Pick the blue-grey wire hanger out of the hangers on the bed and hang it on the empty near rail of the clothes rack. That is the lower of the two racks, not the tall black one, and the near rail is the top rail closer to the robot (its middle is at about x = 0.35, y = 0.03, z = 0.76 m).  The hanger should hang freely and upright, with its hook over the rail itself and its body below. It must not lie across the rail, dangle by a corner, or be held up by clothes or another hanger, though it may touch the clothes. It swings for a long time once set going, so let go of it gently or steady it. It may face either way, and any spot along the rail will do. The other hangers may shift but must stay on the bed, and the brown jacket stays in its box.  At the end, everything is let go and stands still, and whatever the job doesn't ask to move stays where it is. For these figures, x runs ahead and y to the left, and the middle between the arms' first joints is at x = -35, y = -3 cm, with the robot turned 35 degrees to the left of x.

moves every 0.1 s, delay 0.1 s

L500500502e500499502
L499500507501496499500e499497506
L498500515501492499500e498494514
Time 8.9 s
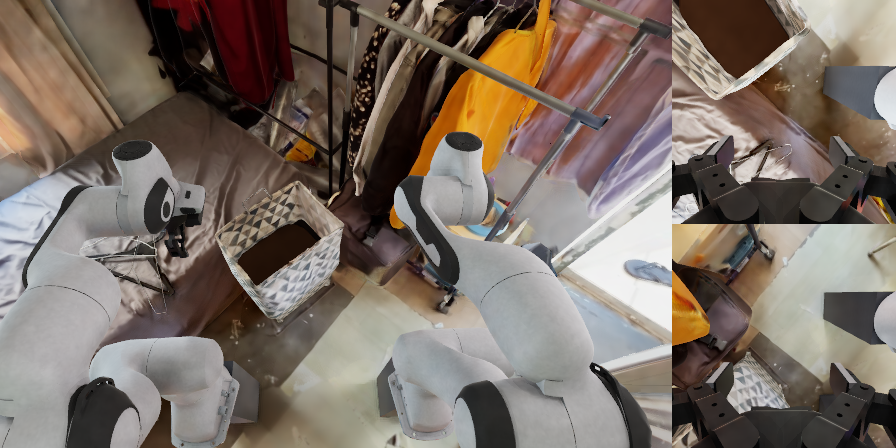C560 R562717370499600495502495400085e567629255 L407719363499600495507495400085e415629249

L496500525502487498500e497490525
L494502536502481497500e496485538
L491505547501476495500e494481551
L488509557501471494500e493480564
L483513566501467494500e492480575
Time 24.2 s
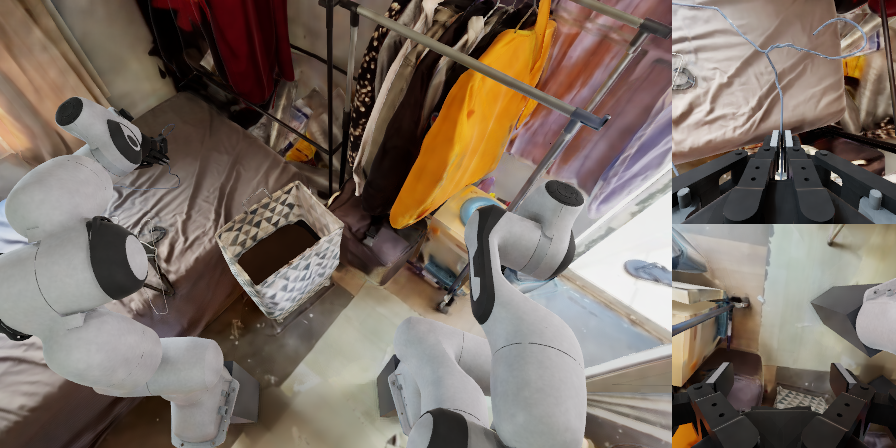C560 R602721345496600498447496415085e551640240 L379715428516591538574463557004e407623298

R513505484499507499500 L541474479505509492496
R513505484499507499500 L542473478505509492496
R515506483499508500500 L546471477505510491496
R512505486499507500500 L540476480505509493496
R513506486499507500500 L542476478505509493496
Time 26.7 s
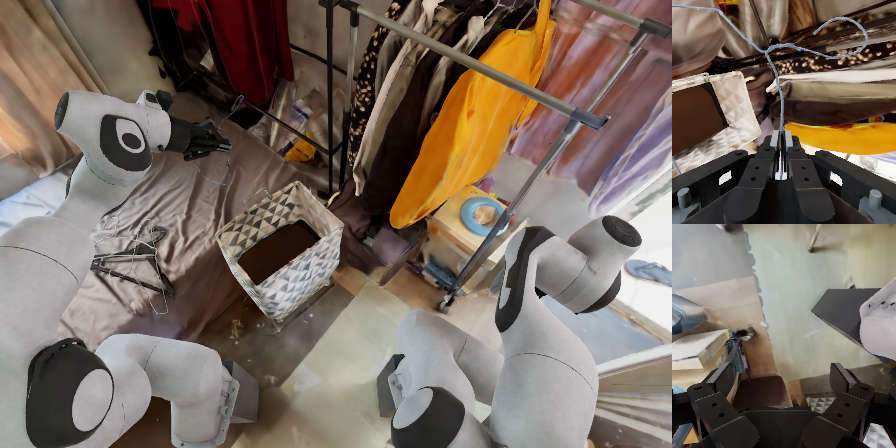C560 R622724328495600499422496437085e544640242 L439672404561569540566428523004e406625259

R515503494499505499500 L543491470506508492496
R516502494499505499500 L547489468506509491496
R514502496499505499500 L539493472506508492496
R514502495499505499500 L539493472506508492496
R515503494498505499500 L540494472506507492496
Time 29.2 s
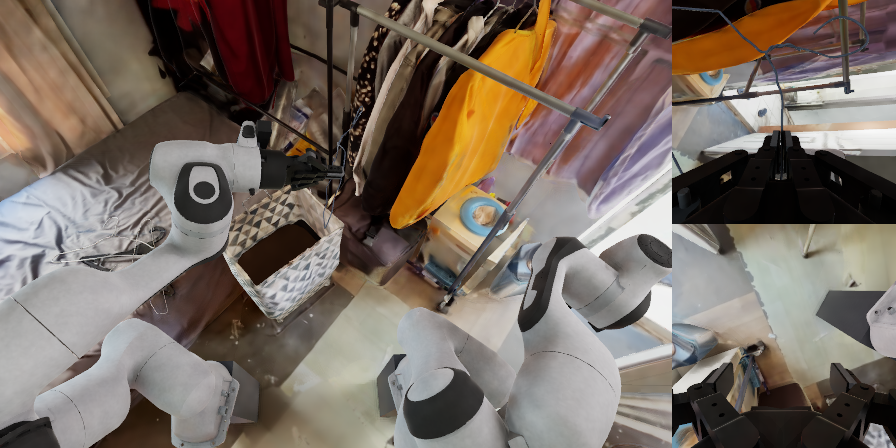C560 R634725320495600500412495452085e546637247 L506651367593531521534406490004e393631251

R511502498499503499500 L539498479506504493496
R510502498499503499500 L532499483505503494496
R510502498498503499500 L534497484505503494496
R510503498498502499500 L536496484506503494496
R510503497498502499500 L540494482506504493496
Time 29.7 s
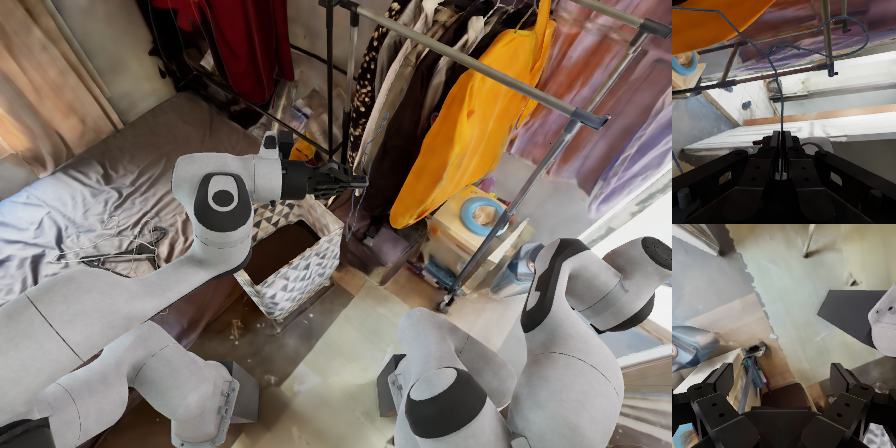C560 R635725320495600500412495454085e546636247 L518648360596523515525404485004e393630254

R509503498 L533497485506503495496
R509502497498503499500 L535498486506503495496
R509502497499503499500 L536497486506503494496
R510502497499503499500 L541495483506503493496
R509503497 L534498486505502495496
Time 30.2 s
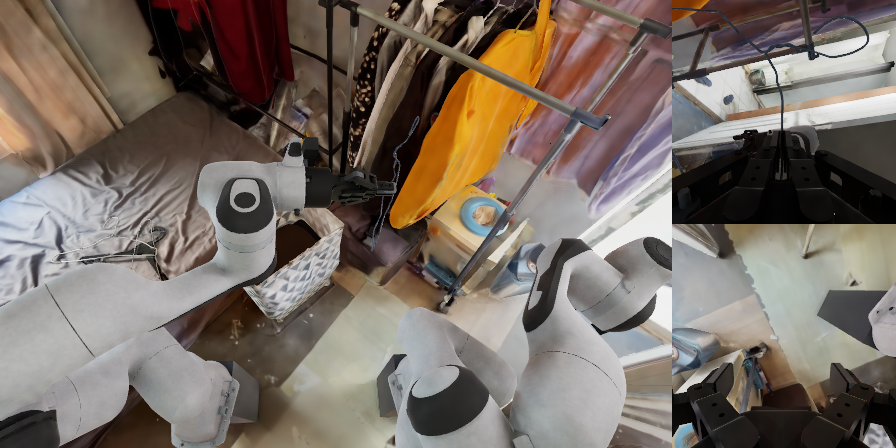C560 R636725319495600500411495455085e547636247 L531644352599514509516403480004e396627258

R509503497 L536498488505502495496
R509503497498502499500 L539498490505502495496
R509503497498502499500 L544497490506502494496
R509502497498502499500 L537500493505502495496
R508502497498502499500 L540501498504501496496
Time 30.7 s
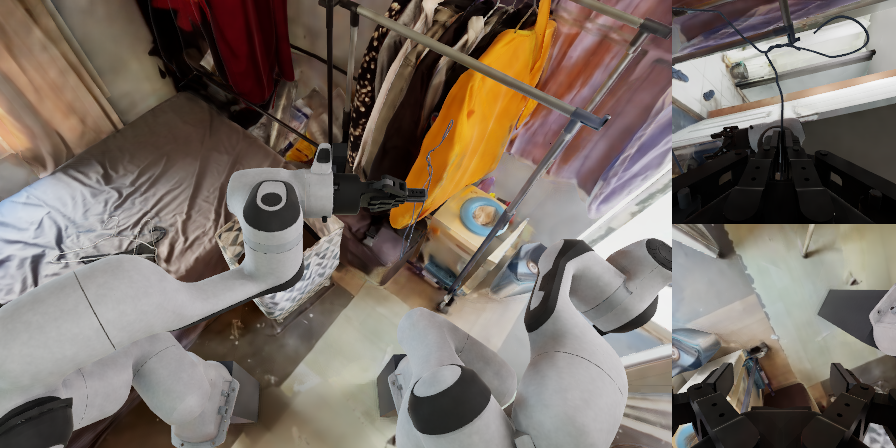C560 R636725319494600500411495455085e547636247 L544641347600507503507403476004e401625264

R508502497498502499500 L542501502504501496496
R508503497498502499500 L548500504505502495496
R507502497 L540502504504501496496
R505502498 L541504509504501497496
R503501499 L542504514503500497496
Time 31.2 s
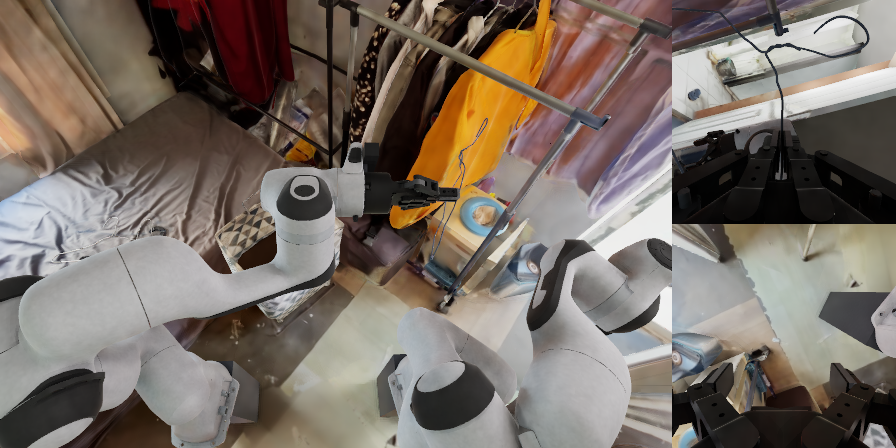C560 R638726318495600499410495457085e548635248 L558639347600502500502404473004e410622272

L546504518504500497496
Re501503495 L538504515503500497496
Re501503494 L538506519503499498496
L538507524503499498496
R498499503 L541506528503499498496
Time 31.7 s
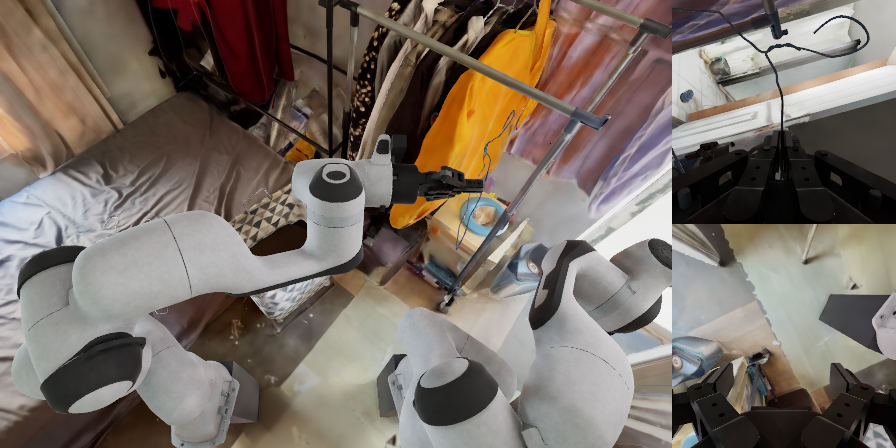C560 R639726317495600498410495457085e549634249 L571640353600499497499404472004e421622283

R497498503 L533506523502498499496
R498498503 L535507525502498499496
R498499501 L536508526503498500496
R498499500 L537508528503498501496
R498499499 L532507523504498501496
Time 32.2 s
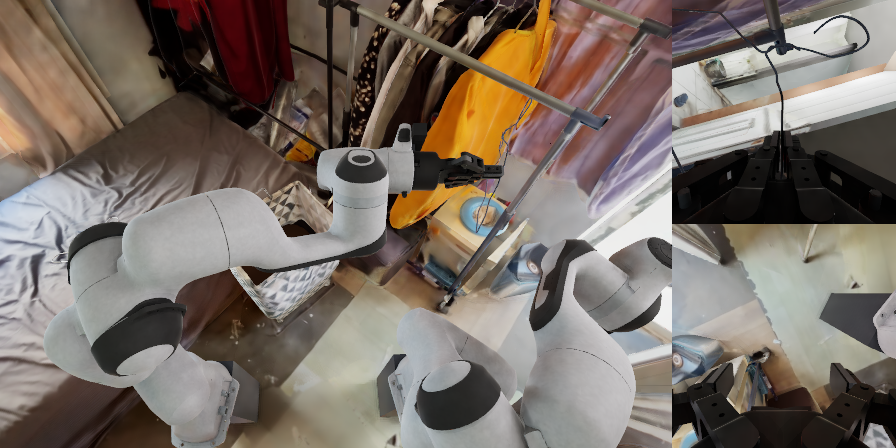C560 R639726318495600499410495457085e549635248 L582641362600497497496404473004e431624294

R498500499 L530507521503498501496
R498500498 L527506518503498501496
R498501498 L525505515503498501496
R498501498 L523505512503499501496
R498501499 L520504509502499502496
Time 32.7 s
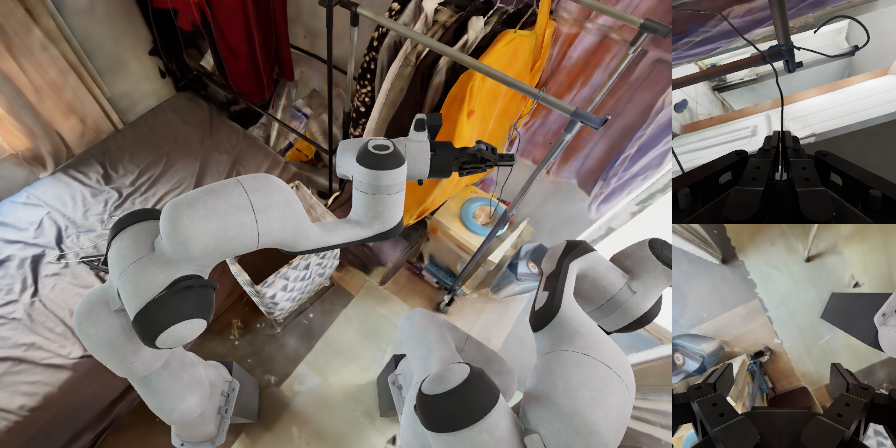C560 R639725318496600499410496457085e549635248 L590642371600497498496404472004e439628302

R498501499 L517504506
L515503504
L514503503
L514503502
L514503502
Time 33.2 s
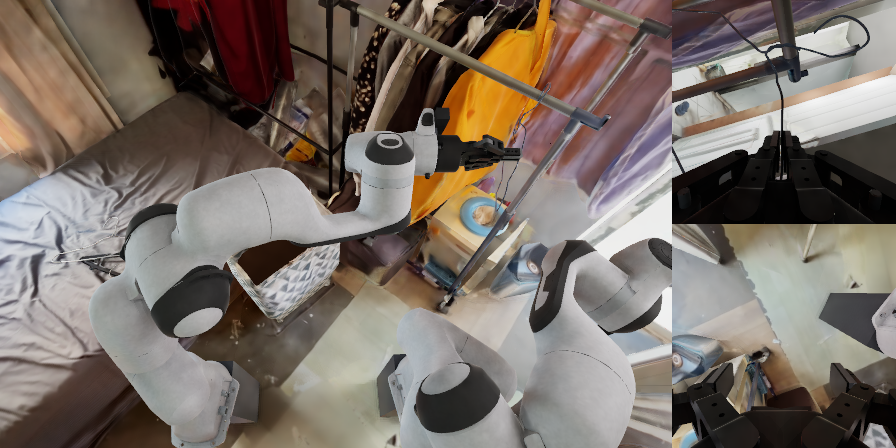C560 R639726318495600499410495457085e549635248 L594643375600497497496404471004e443631306

L512503500
L510503497
L508502496
L506502494
L506502494
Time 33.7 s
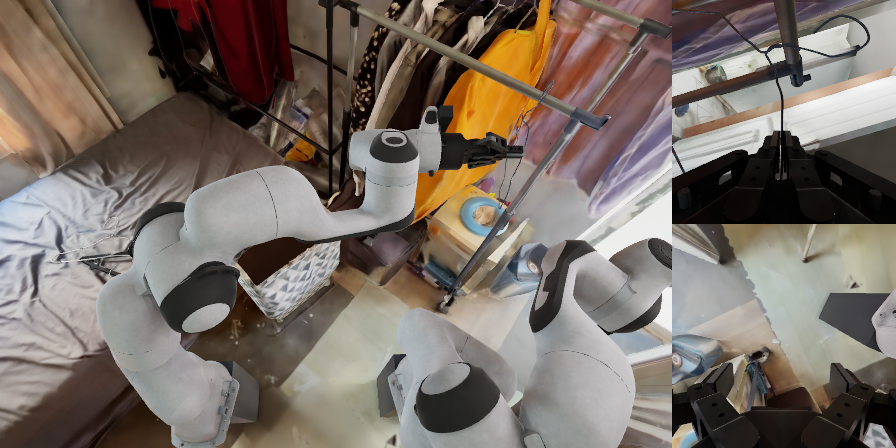C560 R639726318495600499410495457085e549635248 L596643376600497497496404471004e445632308

L505502494
L505502494
L503501496
hold
hold
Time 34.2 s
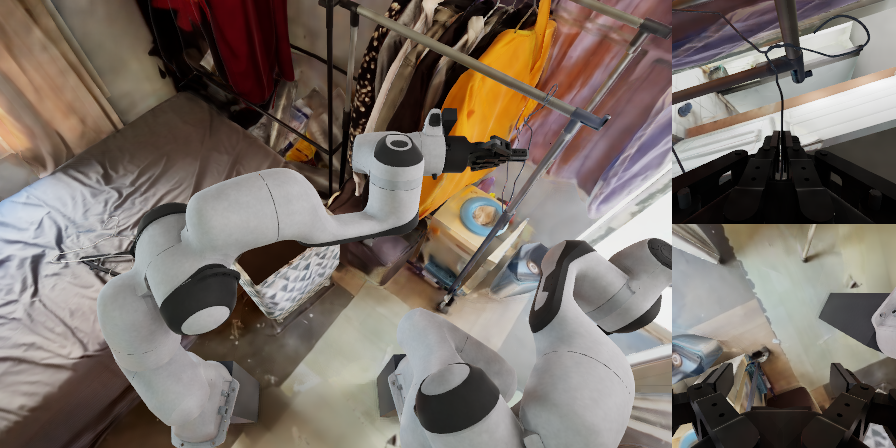C560 R639726318495600499410495457085e549635247 L598644374600498498498404471004e445632308

L499501502
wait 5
L504499506501499500496
L510499510
L515499514501498500496
L519500516
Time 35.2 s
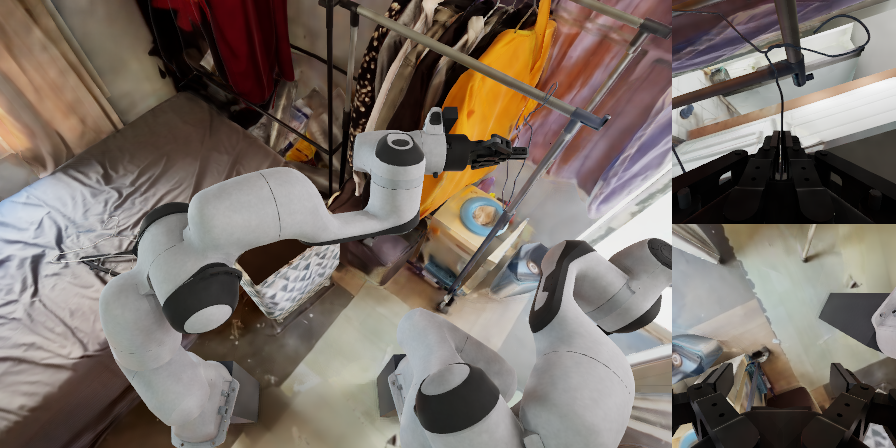C560 R639726318495600499410495457085e549635247 L598644376600499499499405470004e446633309

L519500514
L518500512
L515500510500499500496
L513499509
L510501507
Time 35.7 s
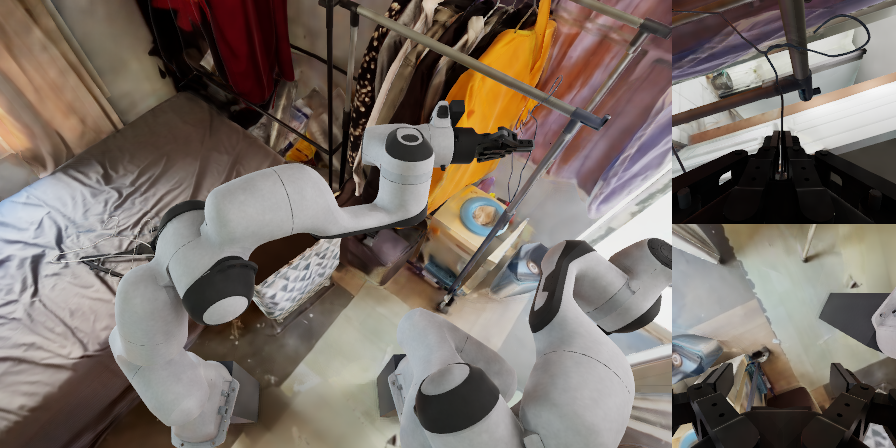C560 R639726318495600499410495457085e549635247 L603644382600499500499405469004e451637313

L507503505
L505505503
L504506502501499501496
L503506502
L503506502
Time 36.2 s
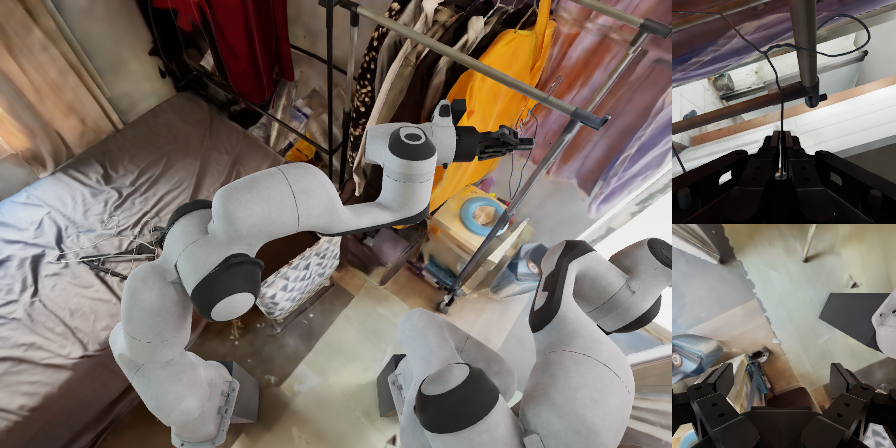C560 R639726318495600499410495457085e549635248 L604646384600499501500405470004e453639314

L502508501
L501509500502500501496
L499511501502502501496
L496512501502504501496
L494513501502508501496
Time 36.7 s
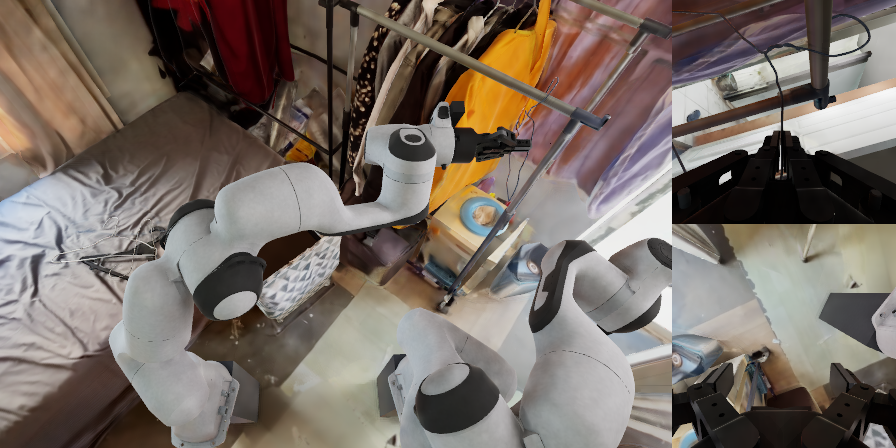C560 R639726318495600499410495457085e549635248 L604649386600501501501405470004e453640315

L491514501502512500496
L489515501501514500496
L489514501500514500496
L491512499500513500496
L493509497500511500496
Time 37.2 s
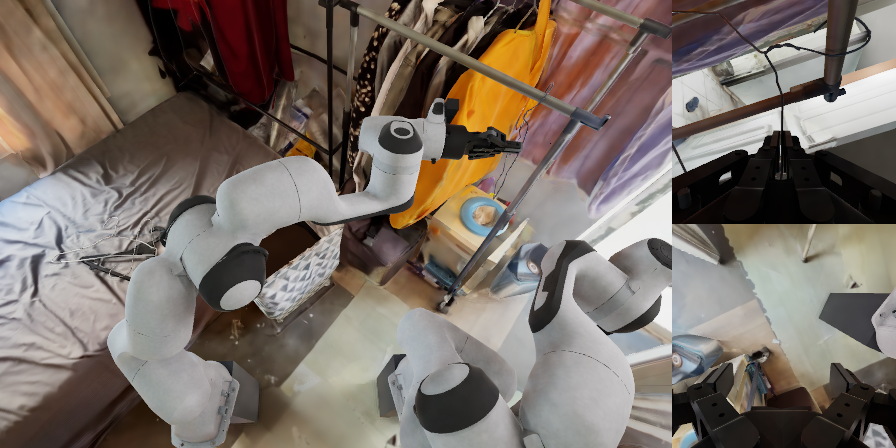C560 R639726318495600499410495457085e549635248 L602654388599502490498405468004e452641319

L495506496499510500496
L497503496499508499496
L497502497499508499496
L497502498500508499496
L497500498500507499496
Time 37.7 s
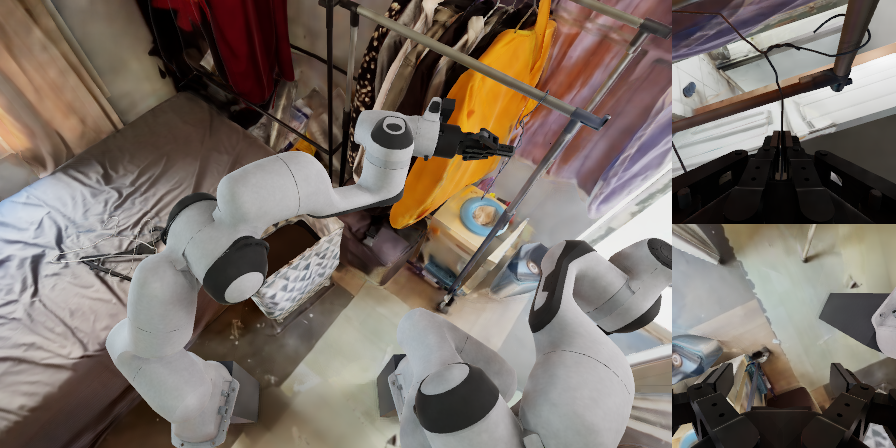C560 R639726318495600499410495457085e549635248 L600657388598503481496405468004e452643322

L498499499500505499496
L499498498499503499496
L500497497499503499496
L500497497499503499496
L500497497499503499496
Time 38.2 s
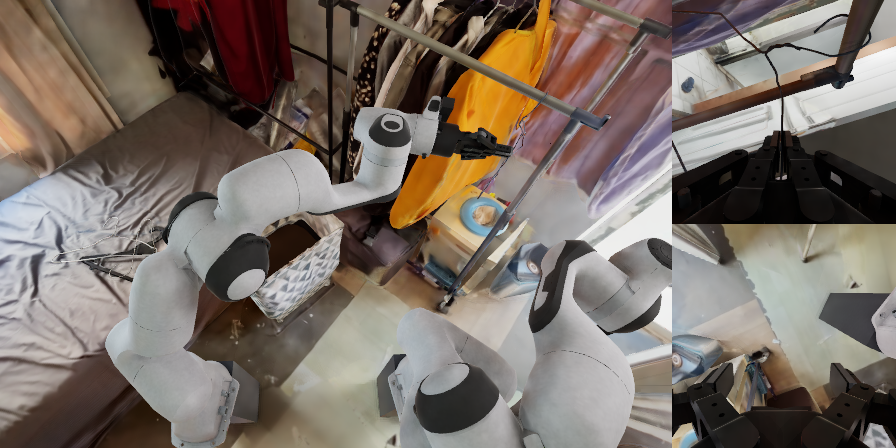C560 R639726318495600499410495457085e549635248 L599658389597503478495405468004e452644323

L500498498
L500499498
hold
hold
hold
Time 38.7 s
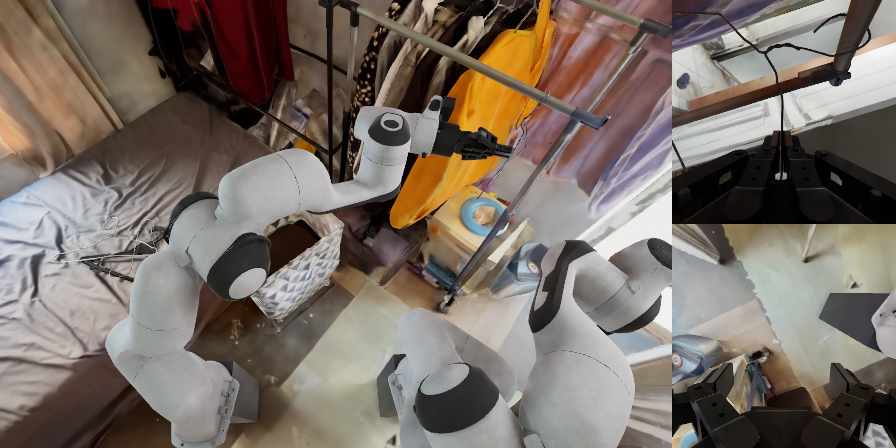C560 R639726318495600499410495457085e549635248 L599657388597502476494405469004e452644323

hold
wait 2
L499500500500500500540
L499500500500500500540
L499500500500500500540
L498500500500499500540
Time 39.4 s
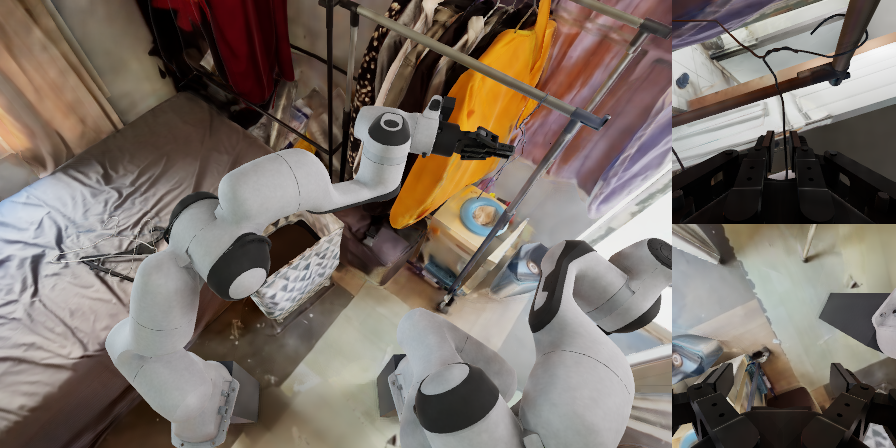C560 R639726318495600499410495457085e549635248 L599657388597502475494405469020e452644323

L495500501500499500531
L492500501500500500522
L486500502500500500513
L480500503500500500505
L472500503500499500510
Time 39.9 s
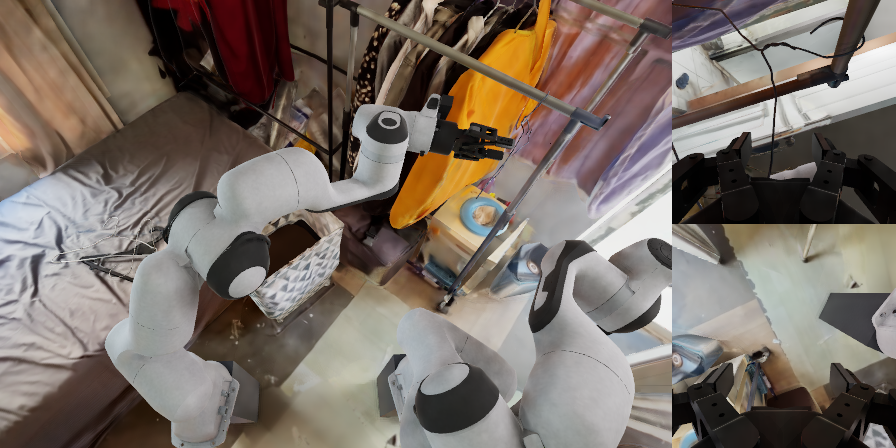C560 R639726318495600499410495457085e549635248 L598657390597501475493405469055e451644324

L465500502500499500510
L460497496501499500517
L456494492501499500510
L457491486501499500514
L460490483501499500507
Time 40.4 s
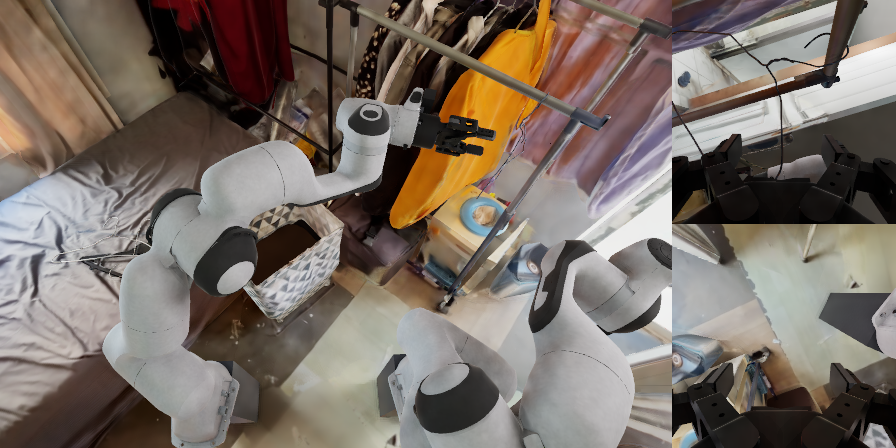C560 R639726318495600499410495457085e549635248 L588655393597502475494405470072e446640323

L464491482501498499506
L473495485
L477497487501498499506
L480499488501498498506
L481498490
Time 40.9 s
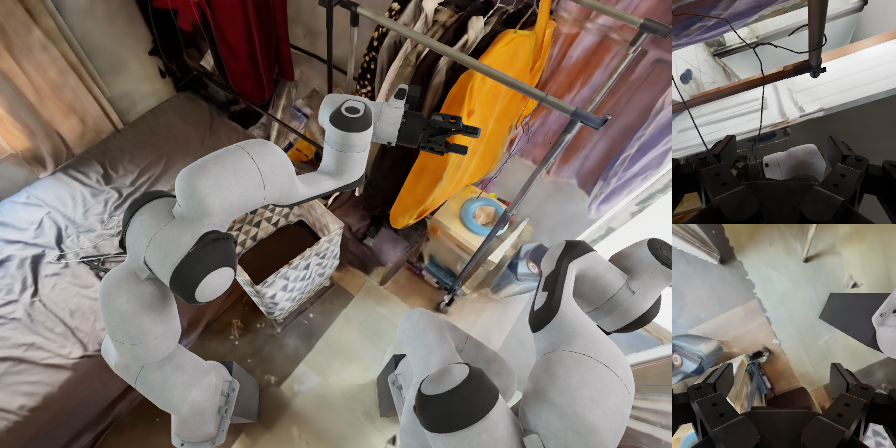C560 R639726318495600499410495457085e549635248 L579652390597503474495405470083e440634317

L482498491
L483497491
L483497491
L483497491
L485498492
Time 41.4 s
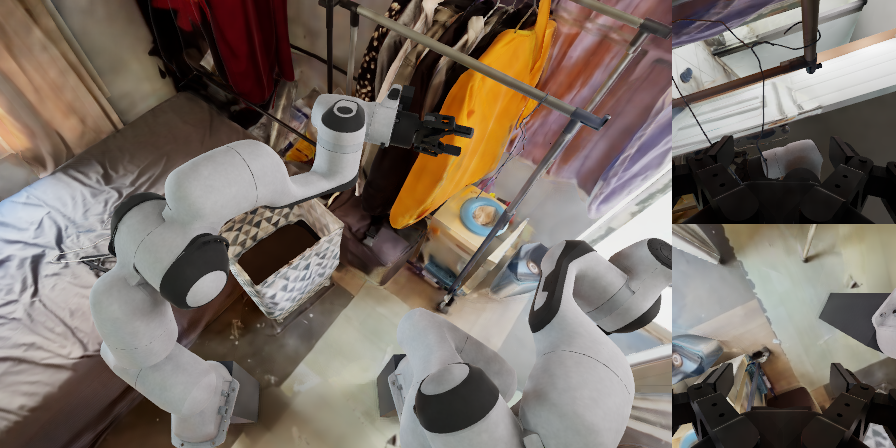C560 R639726318495600499410495457085e549635248 L575651388597503474495405470085e437632315

L488499494
L490500494501498498500
L492500495501498498500
L493500495501498498500
L493500496501498498500
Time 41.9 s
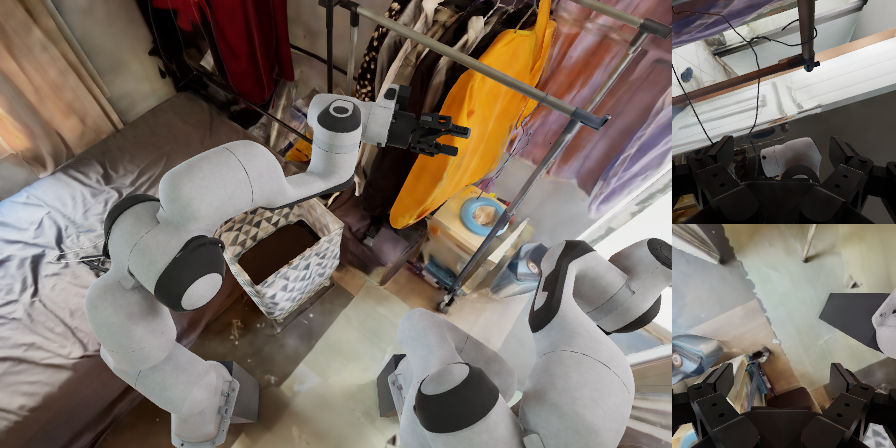C560 R639726318495600499410495457085e549635248 L573650387597503474495405470085e436631313

L494501496
L495501497
L497501498
hold
hold
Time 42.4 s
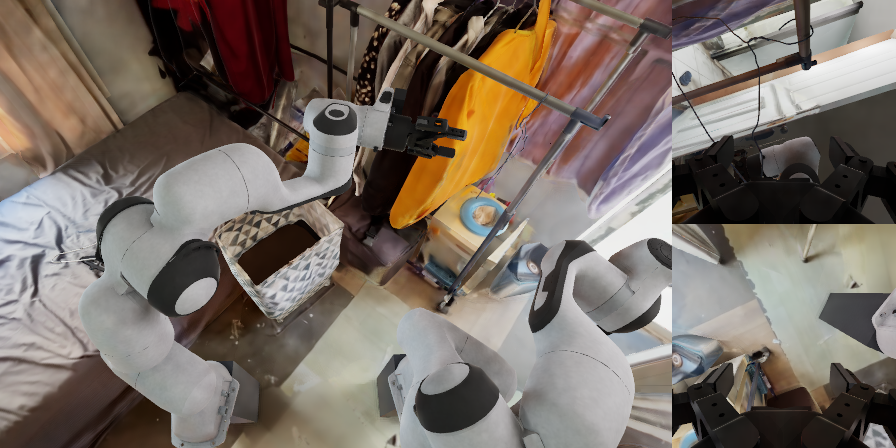C560 R639726318495600499410495457085e549635248 L571650386597502476494405469085e435630311

L502500502
L502500502
L502500502
L502500502
L502500502
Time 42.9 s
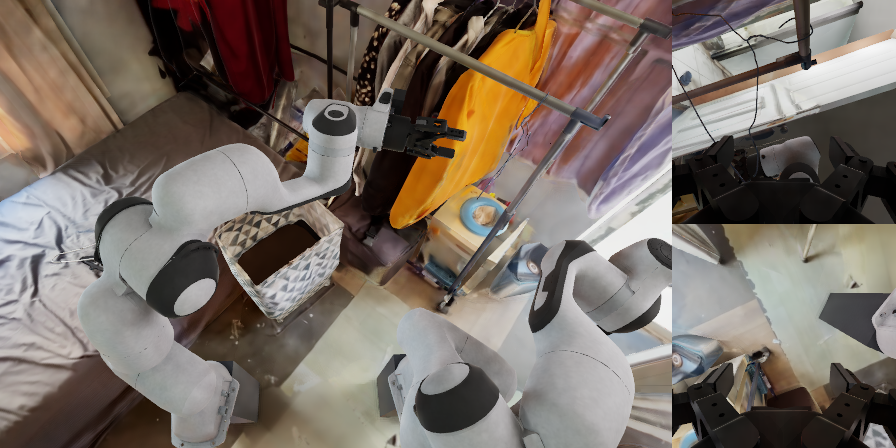C560 R639726318495600499410495457085e549635248 L571650386597502476494405469085e435630311

L502500502
L502500502
L502500502
L502500502
L502500502
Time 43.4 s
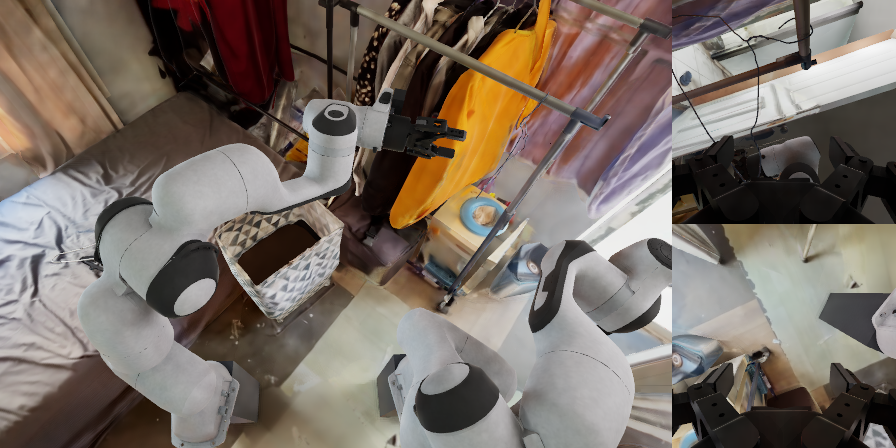C560 R639726318495600499410495457085e549635248 L571650386597502476494405469085e435630311

L502500502
L502500502
L502500502
L502500501
hold
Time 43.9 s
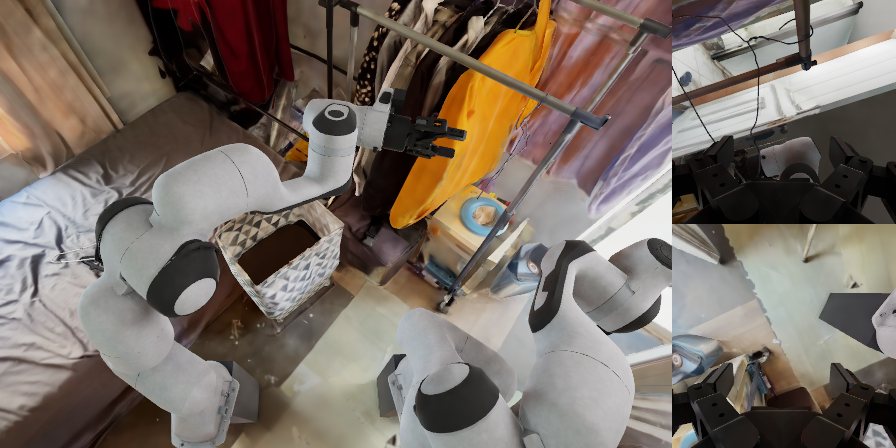C560 R639726318495600499410495457085e549635248 L571650386597502476494405469085e435630311

hold
hold
hold
hold
hold
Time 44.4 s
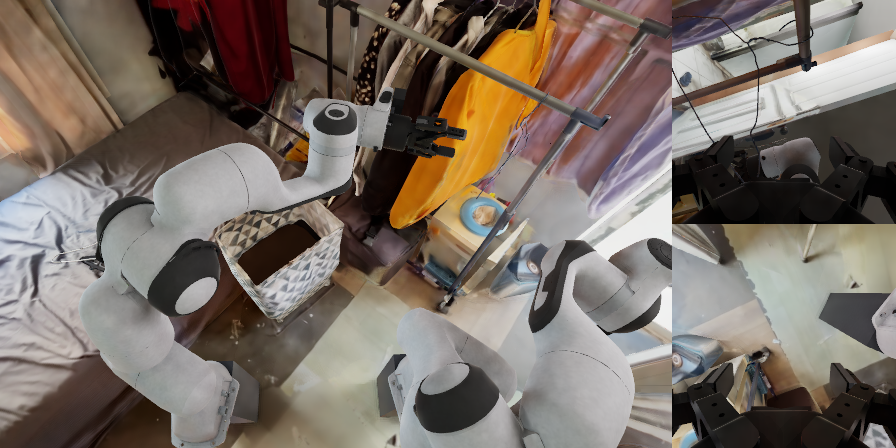C560 R639726318495600499410495457085e549635248 L571650387597501476494405469085e435630311

hold
hold
hold
hold
hold
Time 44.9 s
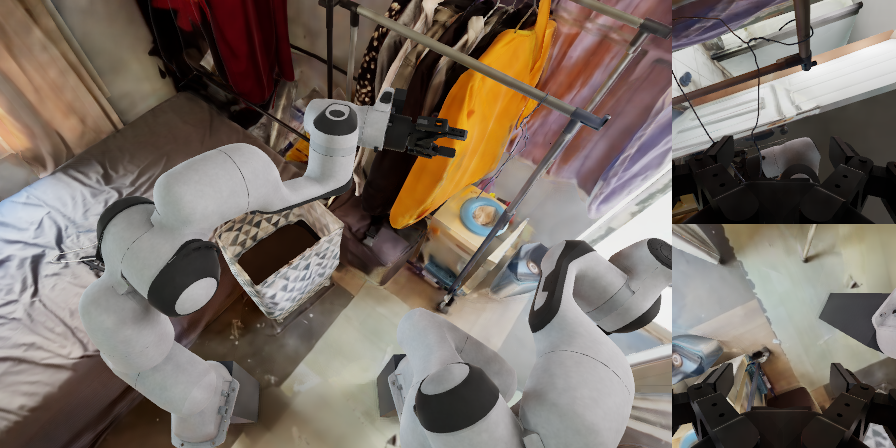C560 R639726318495600499410495457085e549635248 L571650386597501476494405469085e435630311

hold
hold
hold
hold
hold
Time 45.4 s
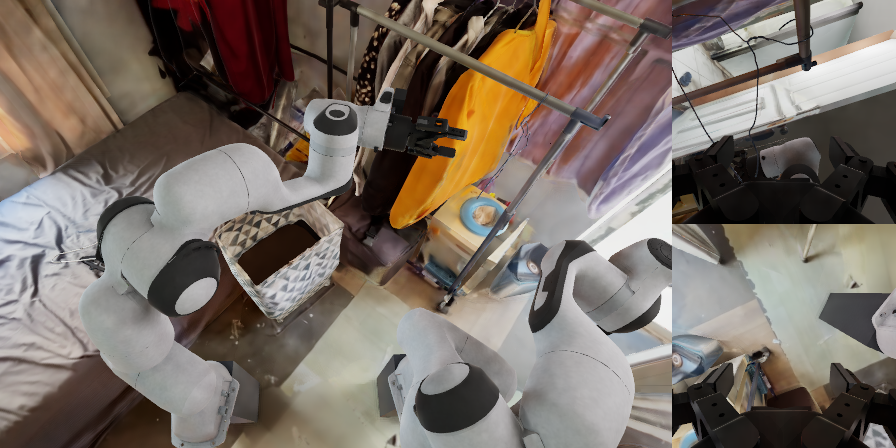C560 R639726318495600499410495457085e549635248 L571650386597501476494405469085e435630311

hold
hold
hold
hold
hold
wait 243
done
